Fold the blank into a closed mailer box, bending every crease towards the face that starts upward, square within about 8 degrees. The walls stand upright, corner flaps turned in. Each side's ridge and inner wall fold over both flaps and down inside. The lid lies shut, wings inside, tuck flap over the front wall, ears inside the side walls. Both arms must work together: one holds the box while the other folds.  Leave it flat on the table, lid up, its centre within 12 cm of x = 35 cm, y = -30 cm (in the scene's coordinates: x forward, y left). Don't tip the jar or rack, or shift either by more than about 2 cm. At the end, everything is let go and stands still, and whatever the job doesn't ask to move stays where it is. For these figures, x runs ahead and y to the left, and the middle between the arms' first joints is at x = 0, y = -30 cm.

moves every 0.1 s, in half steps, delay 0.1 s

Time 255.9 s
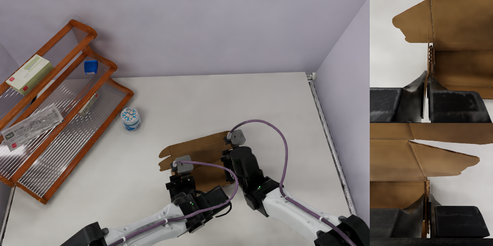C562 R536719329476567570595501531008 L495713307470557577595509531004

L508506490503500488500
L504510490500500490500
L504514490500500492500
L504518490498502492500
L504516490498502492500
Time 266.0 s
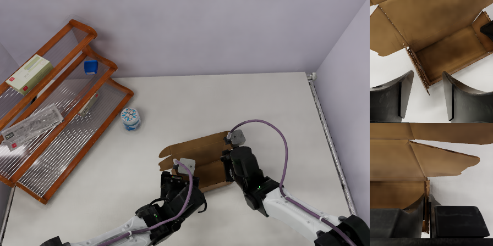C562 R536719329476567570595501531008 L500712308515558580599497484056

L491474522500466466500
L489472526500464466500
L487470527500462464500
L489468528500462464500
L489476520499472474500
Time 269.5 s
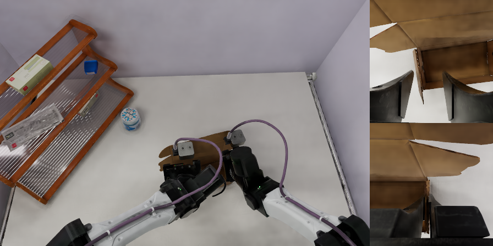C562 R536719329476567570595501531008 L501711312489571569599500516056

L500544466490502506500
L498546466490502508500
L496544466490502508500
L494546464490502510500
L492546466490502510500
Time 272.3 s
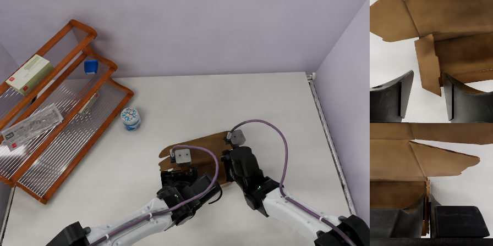C562 R536719329476567570595501532008 L499715307492573568599498515056

L512426551552494452500
L520430549544494462500
L528430547533494473500
L532432546527494481500
L528440539521494489500
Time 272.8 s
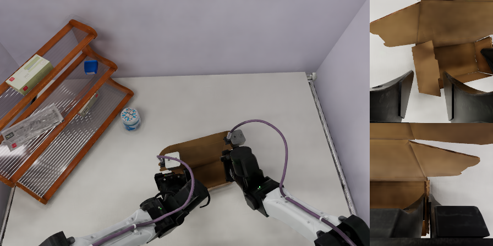C562 R536719329476567570595501532008 L500713310504562578597478513056

L534450540518496491500
L542462540516496493500
L540472538516496491500
L540470536517496489500
L539468530517498487500
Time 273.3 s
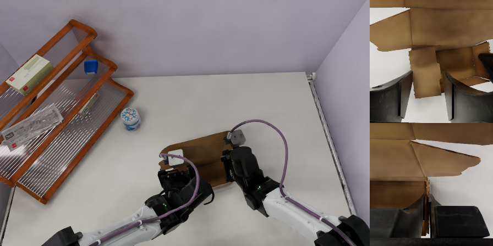C562 R536719329476567570595501531008 L502714313502561580597479514056

L539468530515498487500
L539472528515498485500
L541474528515498483500
L541476526515498483500
L543478526515500481500
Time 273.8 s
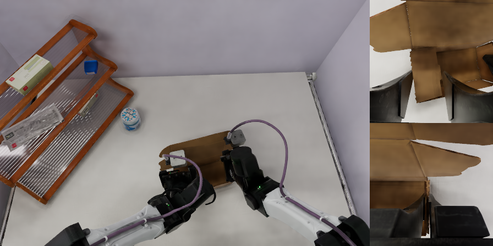C562 R536719329477567570595500531008 L502716314499560580597482515057

L543476524515500481500
L543472522513500479500
L543458522513502479500
L543448520513502479500
L543438520513502479500
L541428520513502479500
L531428521511498484500
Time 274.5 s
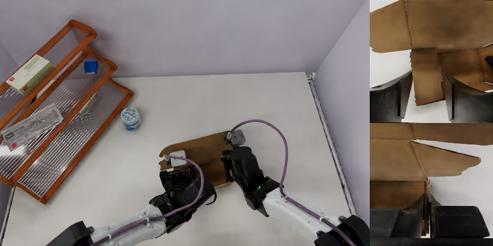C562 R536719329477567570595500531008 L502717314498559581597483515057

R496502498 L523426523511494488500
R496502498 L517428523510492492500
L515434521512492491500
L507440522512490495500
L501444522512488497500
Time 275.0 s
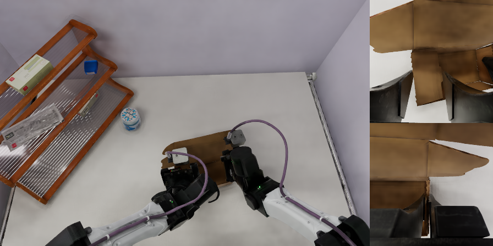C562 R536719329477567570595500531008 L502714314496561579597485516057

L495444522512486501500
L489448522512484505500
L489454520512486505500
L493460518512488503500
L495466516510492500500
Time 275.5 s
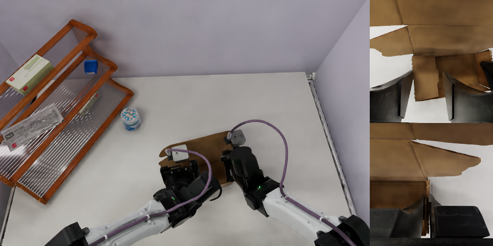C562 R536719329477567570595500531008 L501711315492560580597487520057

L499468516510492500500
L501468516510492498500
L503466518512492499500
L503472516510494496500
L500482510508496498500
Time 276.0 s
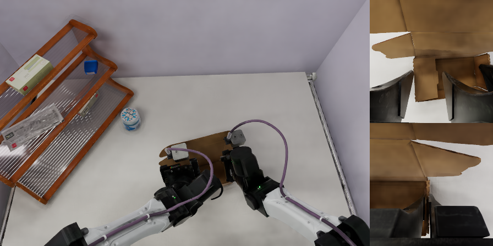C562 R536719329477567570595500531008 L501709316490559580597487522057

L500492504
L502494502
L504496500
L504496500
L504496500
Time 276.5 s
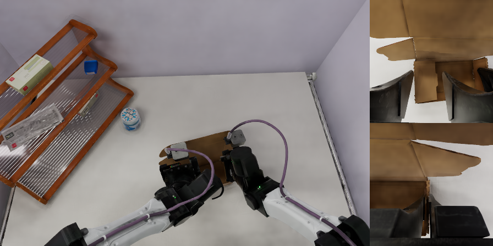C562 R536719329477567570595500531008 L501707317488556582596487523057

L502496500
L502498500
hold
hold
hold
hold
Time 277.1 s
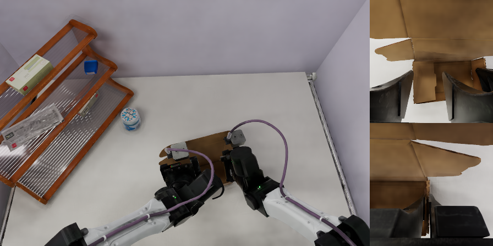C562 R536719329477567570595500531008 L501707318489556582596486523057

hold
L488500493494496510500
L479500487491492518500
L469500483487488527500
L463502482486486533500
L463526484485488531500
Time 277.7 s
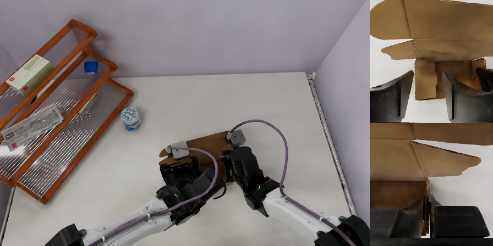C562 R536719329477567570595500531008 L500704317485557581596489526057

L465546486483492525500
L470556489483496517500
L478554493483496511500
L484552493486498509492
L484556493488498507492
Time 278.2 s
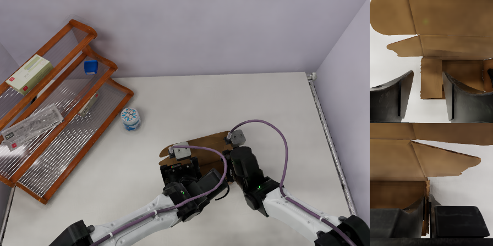C562 R536719329477567570595500531008 L498708315478559577596498529056

L484556493488498507490
L482556493490498506495
L484554493490498506500
L484554493490500506487
L486552495490500506487
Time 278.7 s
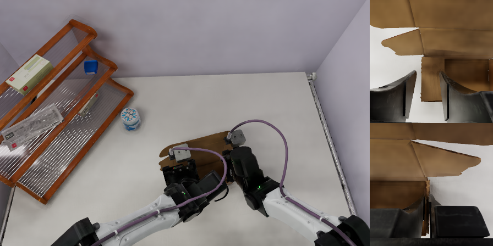C562 R536719329477567570595500531008 L498711315477560577596499529044

L486548495490500506479
L486544495490500508487
L482542493490500508483
L484540493490500506491
L486538493490500506489
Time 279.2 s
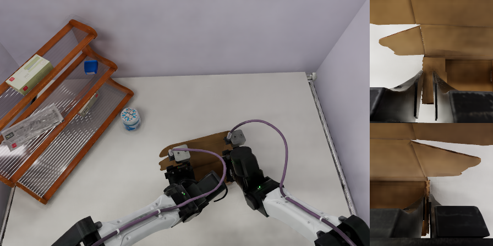C562 R536719329477567570595500531008 L497713315476560577596500530017

L490536494490500504494
L490536494490500504500
L492536496490500502500
L492536494490500502500
L492536496490500502500
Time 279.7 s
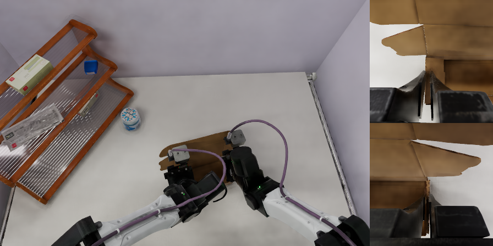C562 R536719329477567570595500531008 L496713315475560576595501530010

L494536494490500502500
L492536496490500502500
L494536496490500502500
L494536496490500502500
L494536496490500502500
L494536494490500502500
L494536494490500502500
L494536494490500502500
L494536496490500502500
L494536496490500502500
L492522498488500501508
L492506502486500501508
L496508502486500501520
L502508504488500503514
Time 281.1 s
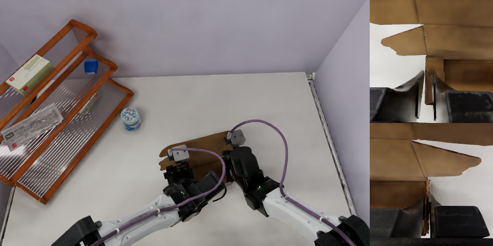C562 R536719329477567570595500531008 L496713315476561576595501530018

L506516502490500504522
L504526500488500505513
L500538496488500505509
L496540494488500505500
L496540494490500506500
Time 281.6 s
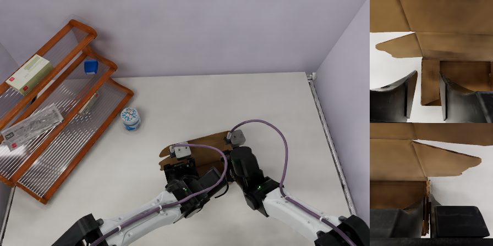C562 R536719329477567570595500532008 L498713316476562575595500530042

L496540496492500504500
L496544496492500504500
L494546494492500504500
L490550492490500506500
L486554489490502506500
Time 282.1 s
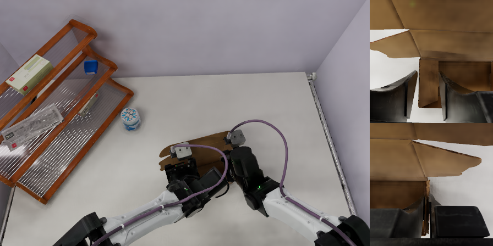C562 R536719329477567570595500532008 L499714317476562575595499530042

L486550489490502506500
L486546489490502506500
L488538491490500506500
L488536491490500508500
L486536491490500508500
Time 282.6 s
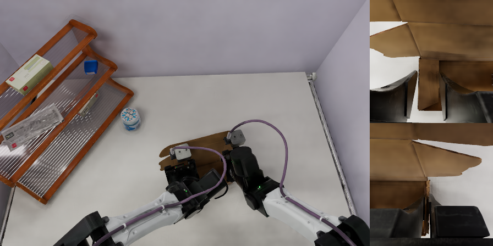C562 R536719329476567570595500532008 L498716317477562575595499530042

L486536491490500508500
L488530491490500508500
L488520493492500506500
L490510496496500504500
L492504496
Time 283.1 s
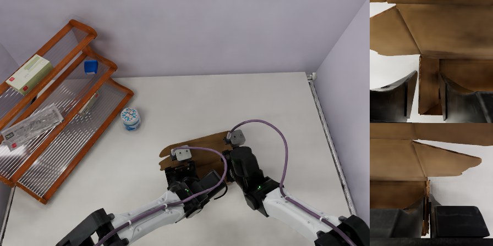C562 R536719329476567570595500532008 L498721316476564573595502530042

L494502498
hold
L500496500
L500494500
L500494500
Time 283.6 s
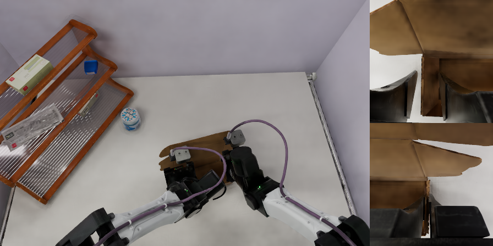C562 R536719329476567570595500532008 L497722315475564572595504530042

L500496500
L500496500
L500496500
L500496500
L500494500
L502494502
L502494502
L502494502
L502494502
L502494502
L502494502
L502494502
L500492500500500498489
L496490500500500498489
L496488500500500498482
L494486498500500498489
L490488498498500500485
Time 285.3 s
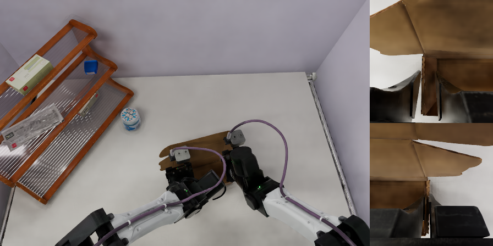C562 R536719329476567570595500532008 L497721315475564572595503530029

L486492495498500500491
L486496495498500500489
L490498498498500500494
L496498500498500500495
L498500500
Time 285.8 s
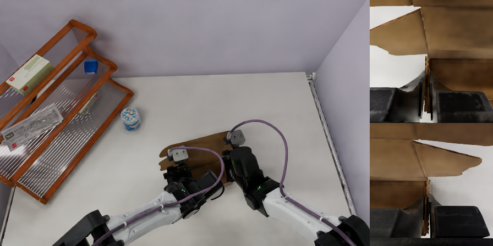C562 R536719329476567570595500532008 L495720315475564572595504530009

hold
hold
hold
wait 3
L498502500500500500492
L498506500500500500492
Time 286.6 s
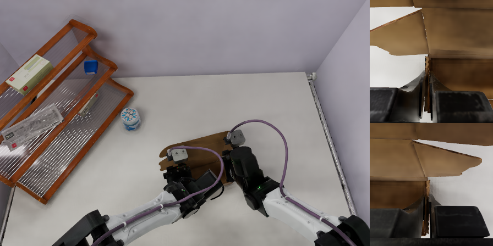C562 R536719329476567570595500532008 L495720315475565572595503530008

L498508500500500500493
L498510500
R498500500500500500514 L498510500
R498498500 L498510500
R498496500500500500513 L500510500
R495476520510502504500 L500510500
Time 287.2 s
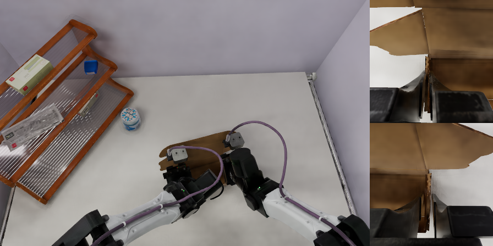C562 R537723325476572565594501534020 L495720315475565572595503530008

R490456540520506507500 L500510500
R490452548524506507500 L500510500
R492450550526508507500 L500510500
R492450550526508507500 L500508500
R492450550526508507500 L500508500
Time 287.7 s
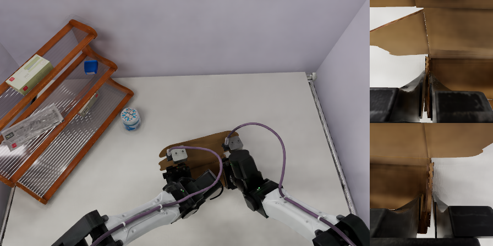C562 R537725322476575561594501535021 L495720315475565572595503530008

R490450548526506509500 L500508500
R490452548526506509500 L500510500
R490454546524506509500 L500508500
R490458538520504507500 L500508500
R493466530516502507500 L500508500
R493472522510502504500 L500508500
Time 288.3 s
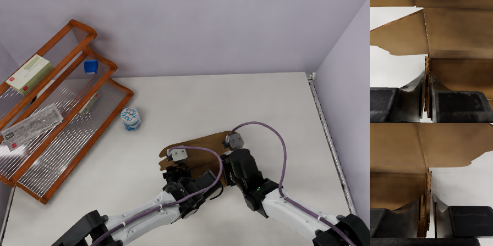C562 R537722326476571567594500533021 L495720315475565572595503530008

R493478516508500504500 L500508500
R498488508 L500510500
L500510500
R502504496 L500508500
R500506494 L500510500
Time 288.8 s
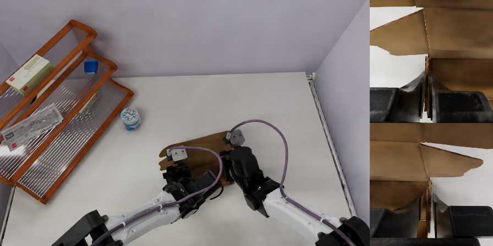C562 R535718329475566570594501533021 L495720315475565572595503530008

R500508494 L500508500
R500506494 L500508500
R502506496 L500510500
R500506496 L500508500
R500506496 L500508500
R500506494 L500510500
R500506496 L500508500
R500506496 L500508500
R500506496 L500508500
R500506496 L500508500
R502506496 L500508500
R504492492498502498500 L500508500
R507480486 L500508500
R507466484498504500500 L500508500
R507452486502506502500 L500508500
R512452464502506502500 L500508500
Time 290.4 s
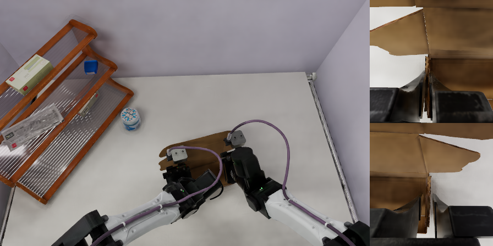C562 R537717327475568569594500533021 L495720315475565572595503530008

R519456443502506502500 L500508500
R516470447 L500508500
R523498427496506500500 L500508500
R530526415490506496500 L500508500
R534542409488506493500 L500508500
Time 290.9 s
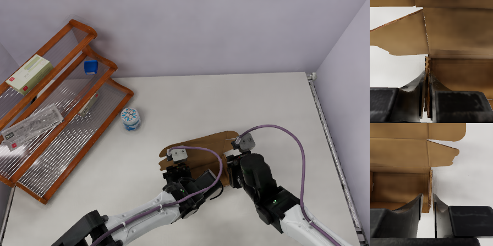C562 R538706320473563573594502533021 L495720315475565572595503530008

R527544427490506496500 L500508500
R522544451494506498500 L500508500
R515552471494506496500 L500508500
R511552482494506496500 L500508500
R502538496 L500508500
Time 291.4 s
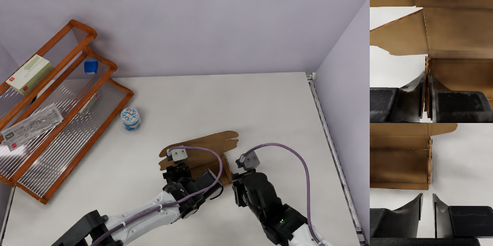C562 R542712309475567570594501533021 L495720315475565572595503530008

R500536502502506502500 L500508500
R500532504 L500508500
R498524506 L500508500
R495514512 L500508500
R495512514 L500508500
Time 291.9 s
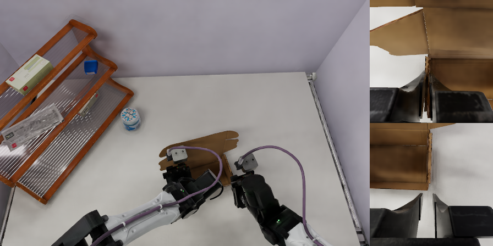C562 R542716309475567570594501533021 L495720315475565572595503530008

R497510516 L500508500
R495506520 L500508500
R495502522 L500508500
R491498524 L500508500
R491492524504504504500 L500508500
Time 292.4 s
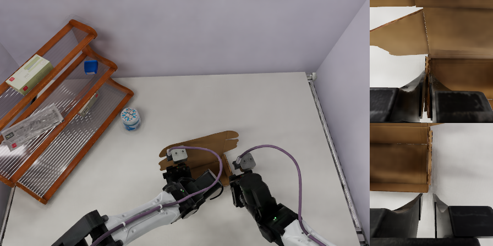C562 R542719309476569568594500533021 L495720315475565572595503530008

R491488524506504504500 L500508500
R491486522506504504500 L500508500
R491488518506502504500 L500508500
R491490516506502504500 L500508500
R491490516506502504500 L500508500
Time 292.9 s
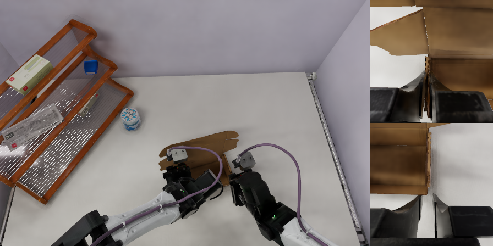C562 R542719310476569569595500532021 L495720315475565572595503530008

R493490514504502504500 L500508500
R493492512 L500508498
R496492508 L500508498
R498496504 L500508498
L500508498
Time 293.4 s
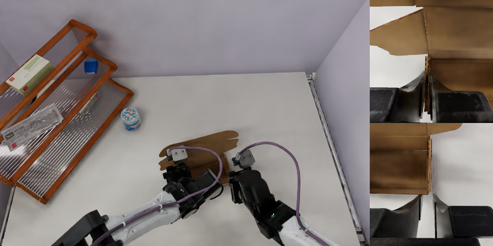C562 R541718312476567570595501532021 L495720315475564572595503530008

L500508498
L500508498
R500500502 L500508498
L500508498
R500498504 L500508498
R500498506 L500508498
R500500506 L500508498
L500508498
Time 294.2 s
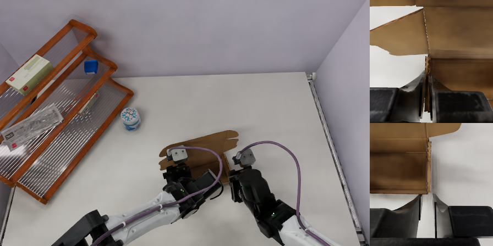C562 R541717313476567571595501531021 L495720315475564572595503530008

R500502494 L500508498
R503498488 L500508498
R505498482 L500508498
R507496478 L500508498
R509488478 L500508498
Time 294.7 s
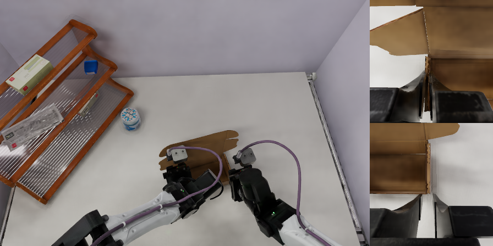C562 R541716314476566571595502531021 L495720315475564572595503530008

R509486478494500496500 L500508498
R509486480490500494500 L498508498
R507482484490500494500 L500508498
R500478508492498496500 L500508498
R495482524494498496500 L500508498
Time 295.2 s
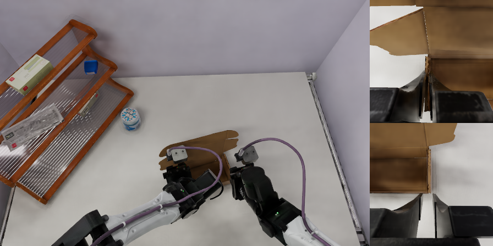C562 R541711314475565572595503530021 L495720315475564572595503530008

R497492522492498494500 L500508498
R495510522490498492500 L498508498
R497522516490496492500 L500508498
R497522518490496492500 L498508498
R498518510492494494500 L500508498
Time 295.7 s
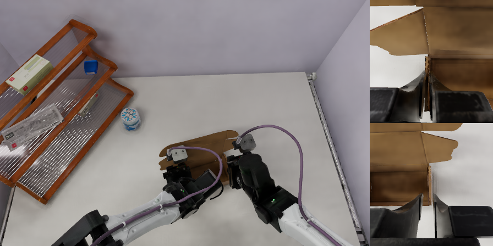C562 R538707321476565572596504529021 L495720315475564572595503530008

R497510512496494494500 L500508498
R496508510498494496500 L498508498
R495508512498494494500 L498508498
R495508514498494496500 L500508498
R493504514498494496500 L500508498
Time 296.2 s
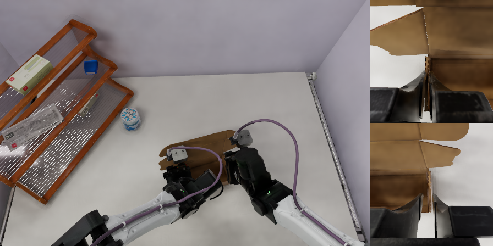C562 R537709325477567571596503528021 L495720315475564572595503530008

R493504514498494496500 L500508498
R493504512498494496500 L498508498
R498506506498494496500 L500508498
R500506500498494496500 L500508498
R500506496498494496500 L500508498
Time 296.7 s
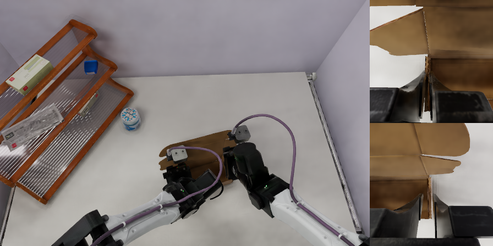C562 R536709328477567570596504528021 L495720315475564572595503530008

R500506496500494494500 L500508498
R500506494500494494500 L500508498
R500504496500494496500 L498508498
R502506496 L498508498
R502506496 L500508498
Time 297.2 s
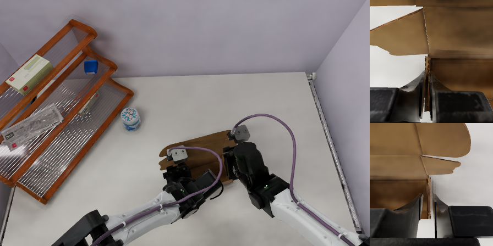C562 R537709328476567570595502530021 L495720315475564572595503530008

R500506496 L500508498
R500506496 L500508498
R502506496 L500508498
R502506496 L500508498
R502506496 L498508498
R502506496 L498508498
R502506496 L500508498
R502506496 L498508498
R502506496 L498508498
R502506496 L500508496
R502506496 L498508498
R502504496 L498508498
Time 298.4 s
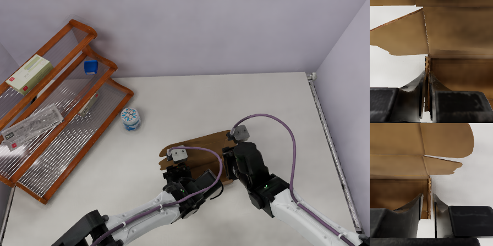C562 R536709328476567570595502531021 L495720315475564572595503530008

R502502498 L500508498
R502502498 L500508498
L498508496
R498510500 L498508498
R498516504 L498508498
R496522508 L498508498
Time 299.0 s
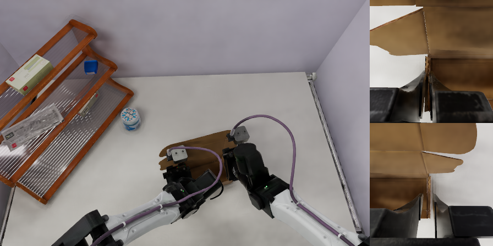C562 R537710327476567570595502531021 L495720315475564572595503530008

R496526508502500498500 L498508498
R496524508502500498495 L498508498
R496520508504500500495 L500508498
R498518508 L498508498
R498514508 L498508498
